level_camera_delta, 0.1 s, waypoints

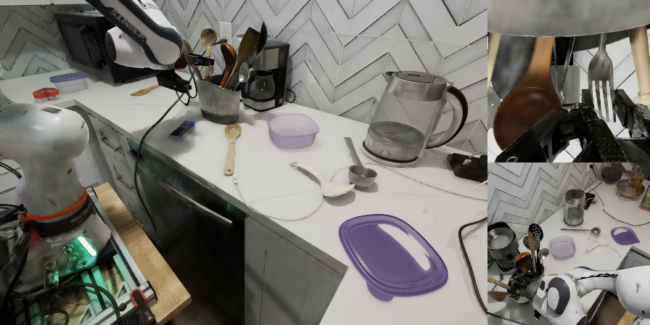R -131 202 931, 63 27 73, -76 0 65, 24. Camera 413, 0 58 82, 100 0 0

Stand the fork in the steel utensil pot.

R506509503499502501476
